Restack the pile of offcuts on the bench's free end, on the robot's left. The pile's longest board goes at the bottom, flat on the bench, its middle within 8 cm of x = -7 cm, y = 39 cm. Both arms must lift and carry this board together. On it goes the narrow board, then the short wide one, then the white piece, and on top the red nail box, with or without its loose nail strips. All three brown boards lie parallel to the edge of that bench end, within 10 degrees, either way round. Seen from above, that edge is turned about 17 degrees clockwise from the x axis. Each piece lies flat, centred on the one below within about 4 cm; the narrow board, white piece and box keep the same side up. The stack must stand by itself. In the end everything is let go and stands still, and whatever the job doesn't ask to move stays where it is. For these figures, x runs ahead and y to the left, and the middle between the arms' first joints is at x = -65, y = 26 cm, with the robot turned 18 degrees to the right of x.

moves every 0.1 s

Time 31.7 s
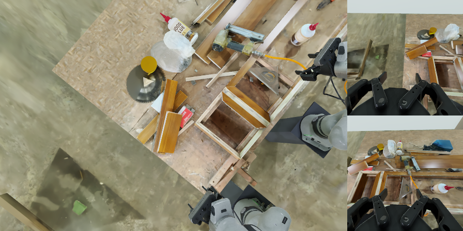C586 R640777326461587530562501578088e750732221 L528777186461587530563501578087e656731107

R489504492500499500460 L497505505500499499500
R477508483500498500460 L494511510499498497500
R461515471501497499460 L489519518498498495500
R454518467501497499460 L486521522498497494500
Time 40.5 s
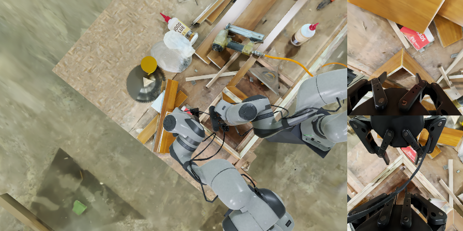C586 R563843268483599497486500599022e672716289 L543847265547588506486501599088e572723180

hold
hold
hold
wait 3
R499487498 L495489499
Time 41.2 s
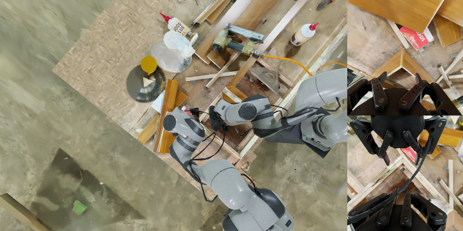C586 R562842268483598497486500599022e671716288 L543846265547588506486501599088e572723180

R499473497500501501500 L489477498500501501500
R478475490502504503500 L470478492501505504500
R458488481503507505500 L454489488502508507500
R441500473503508507500 L443503487503509508500
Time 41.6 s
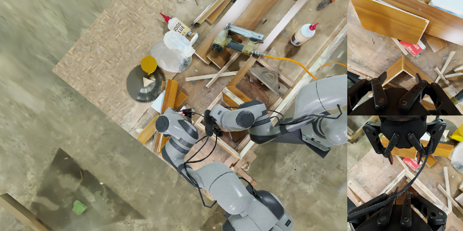C586 R550834261476597501494498600022e667716284 L528840262540591505494497600088e570723179

R439501480503509507500 L441506488503510509500
R438505481504509508500 L440509489503510509500
R439511478504509508500 L440512488503509508500
R451532482504509508500 L441519488502508507500
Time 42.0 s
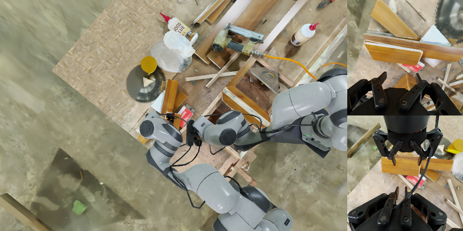C586 R525839251466593509508493599022e649728280 L503845257529596505509492599088e562729180

R461548489504509508500 L443521489502507507500
R476550494503507507500 L454519493501506505500
R483540497502505506500 L462516494501504504500
R492515501501503503500 L481507496
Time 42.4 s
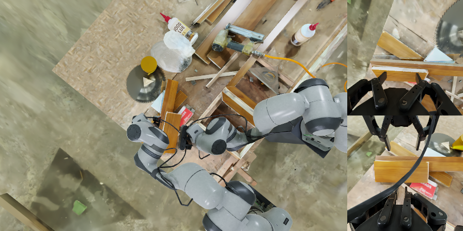C586 R516858248459590516517490598022e637739275 L485853254523597506517490598088e555737182

R497502501 L495501498
R499495502 L502498500
R501497501 L501498499
L500499498
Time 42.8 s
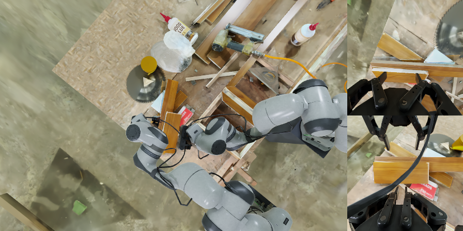C586 R516858248459590516518490598022e636740274 L484852254522597506517490598088e554738182

L500499498
R501498500
hold
hold
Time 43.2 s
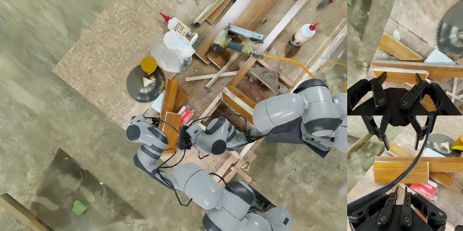C586 R516857248459590516518490598022e636740274 L484852254522597505517491598088e554738182

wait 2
R499513500 L501514500
R499526499500500501500 L501527499
R497534498 L500534500501501501500
R494530498501500503500 L500529501
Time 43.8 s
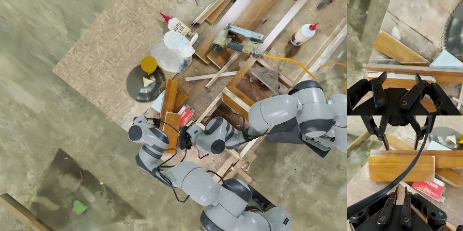C586 R517868248459590516518491598022e633745274 L485863253522597505518491598088e552741184

R489515501 L506517500
R485506501 L511512500
R481499503 L515508499
R482497503 L516505498
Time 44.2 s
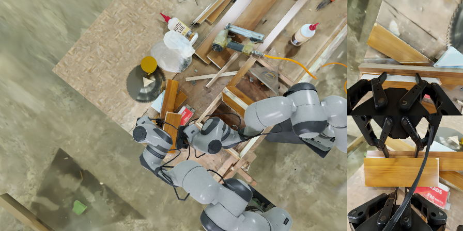C586 R512871249458589517518490598022e630749273 L488867253520598506518490598088e553740184

R486496501 L513504498
R487494501 L513505499
R487493502 L514505499
R487493502 L514505499
R487493502 L514505499
R487493502 L514505499
R487493502 L514505499
R487493502 L514505499
R487493502 L514505499
R487493502 L514505499
R487493502 L514505499
R487493502 L514505499
R487493502 L514505499
R487487502 L514499499
R487481502 L513493499
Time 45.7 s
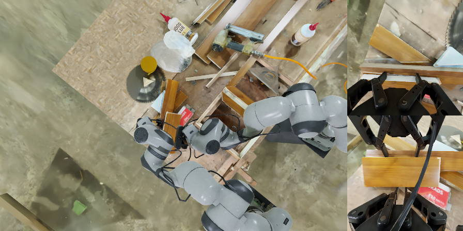C586 R512871248460590517518490598022e630750273 L488866253519598507518490598088e554739183

R488482502 L514494499499500497500
R489487502 L515501499499500497500
R490493502 L515507500499500497500
R488492503 L513506500499500497500
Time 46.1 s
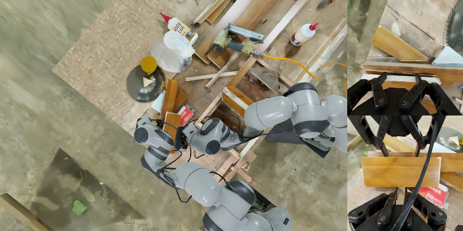C586 R512869248460590517518489598022e631748273 L488864252519598507518490598088e555737183

R487491503 L513505500499500497500
R487491502 L513505500499500497500
R487491502 L513505500499500497500
R487491502 L513505500499500497500
R487491502 L513505500499500497500
R487491502 L513505500499500497500
R487491502 L513505500499500497500
R487491502 L513505500499500497500
R487491502 L513505500499500497500
R487491502 L513505500499500497500
R488481503500499502500 L513495500499500496500
R489470503 L514485500499499496500
R493459504499497500500 L517475500498497494500
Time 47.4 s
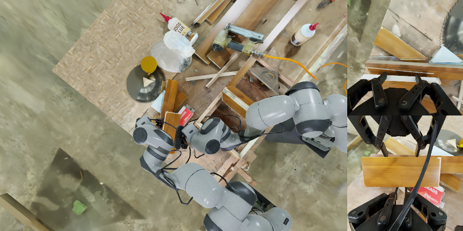C586 R512863249461591516516489598022e632746274 L488858252520598507517490598088e556736182

R497457504498495498500 L521474499497495492500
R498457506497494497500 L523475500497494490500
R498456507497493497500 L523474501497494490500
R502457507497493496500 L528474502497494489500
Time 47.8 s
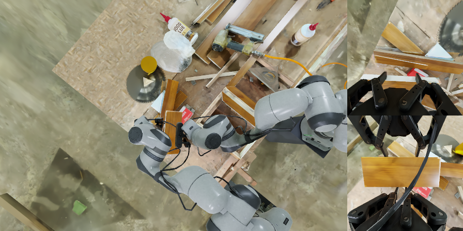C586 R516849251468594510506491599022e639737278 L492846252528596506507492599088e558732180

R505458508496493496500 L531475503497493489500
R512465510496494497500 L538480506497494490500
R516471511497495498500 L543484508497495491500
R522481512498496499500 L549493510497496493500
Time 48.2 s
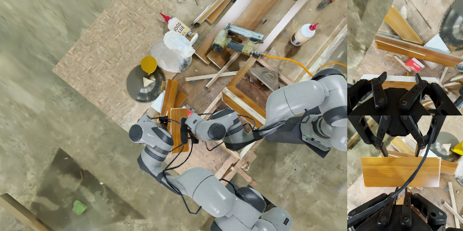C586 R527838255477597504497495600022e648729282 L502837254536593505497496600088e561729179

R523487511498496501500 L550498510498497494500
R524491512498497502500 L551501512499497494500
R524492511497498502500 L551502512499497494500
R523491510497498501500 L551502512499498494500
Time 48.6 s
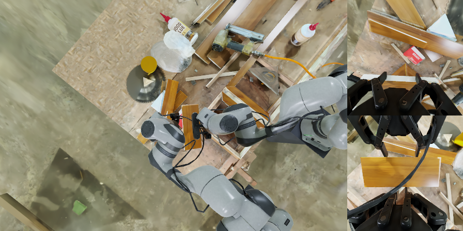C586 R542837260481598502492497600022e659721283 L518837258540592505492498600088e567724178

R523491510498497501500 L550501512499498495500
R523491511498497502500 L550501512499497495500
R523491510498498502500 L550500512499497495500
R522492510498498502500 L550501512499497495500
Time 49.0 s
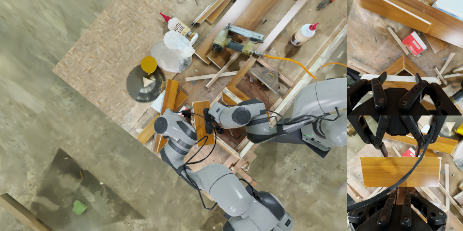C586 R558836266485599500488498599022e669714281 L533838263543590506488499599088e571721178

R521493509498498502500 L548502511499498495500
R507501504498499503500 L535510508500499495500
R494509500499500504500 L522518505500500496500
R485510497498500504500 L513519502
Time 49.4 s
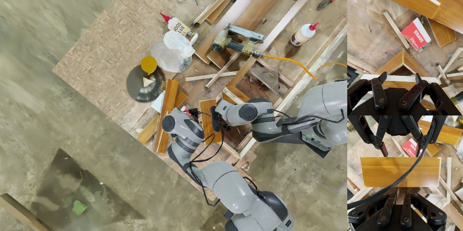C586 R565841268487599498486500599022e673712279 L541843264545589506486501599088e573721179

R485507499499500505500 L512515504
R485502499500501505500 L513508505
R486500498500501504500 L514506503
R486498498499500504500 L514504503
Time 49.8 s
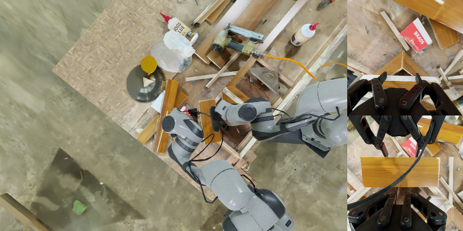C586 R565844268486599499486499599022e671713281 L541846264545589506486500599088e572722180

R486497498499500504500 L514502503
R486496498499500504500 L514501503
R486496498499501504500 L514501503
R486496497499501504500 L514501503
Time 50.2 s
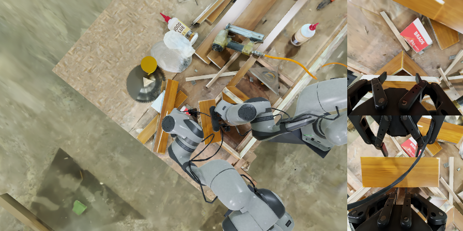C586 R565844268486599499486499599022e671713281 L541846264545589506486500599088e572723180

R486495497499501504500 L514501503
R486495497499500504500 L514501503
R486495497499500504500 L514501503
R486495498499500504500 L514501503
R486495497499501504500 L514501503
R486495497499501504500 L514501503
R486495497499500504500 L514501503
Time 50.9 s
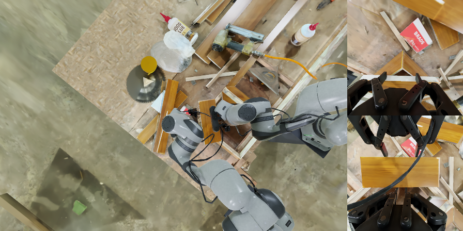C586 R565844268486599499486499599022e671713281 L541846264545589506486500599088e571723180

R486495498499500504500 L514501503
R494495499499500504540 L506501502
R502495500499501504540 L497501501
R507488500499501503540 L490491501500501498500
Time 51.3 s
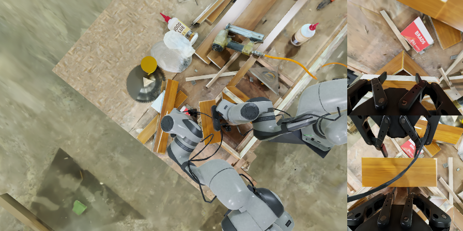C586 R566843268483599498487500599040e673712279 L540846264547588506487501599088e571723181

R511484500500500500540 L483480501501502500500
R503472502500503501540 L472484494504517502500
R495463505499506502535 L463495490507530504500
R478473513499516504525 L457504490508533504500
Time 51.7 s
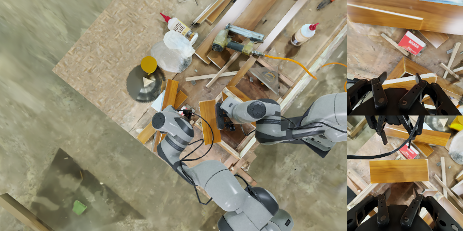C586 R566831270481598499495500600077e679708269 L527842261543590499517493598088e567726181

R464488518498527506516 L457502491508534504500
R455503524498531507507 L458499490508534504500
R455504527499530507500 L458499491507534504500
R454498522501531507500 L458502490508534504500
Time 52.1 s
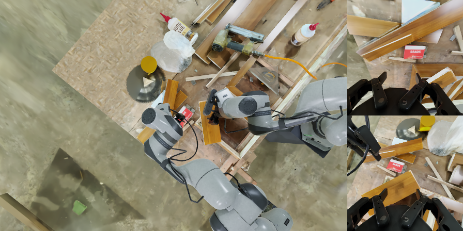C586 R549830280473596507540505592088e670713280 L509842256534594489565485575088e561731182

R455499521500531508500 L458501491508534504500
R455507525500531508500 L458501490508534505500
R454510526500531508500 L457502491508533505500
R453512524500531507500 L458503491509534504500
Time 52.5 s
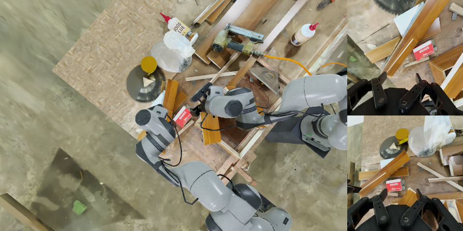C586 R531833289469593519576513563088e658721282 L491842251520597487594484530088e557734181

R454513523500532507500 L457504491509534504500
R454517525500532507500 L458511490508534505500
R454521524500531507500 L459519491508534505500
R454522525500530507500 L459531492509534504500
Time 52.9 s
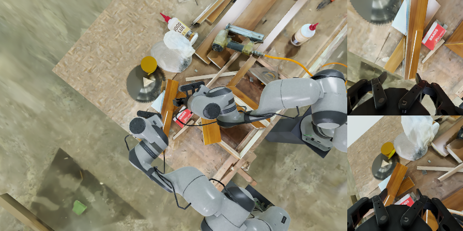C586 R514841299472591531595522520088e642735281 L473847247507599491597491477088e552736178

R454523525501531507500 L457537491509534504500
R461520521501526506500 L464538492507528504500
R466517516501521505500 L473534495506522503500
R482506509500511503500 L487517500503512501500
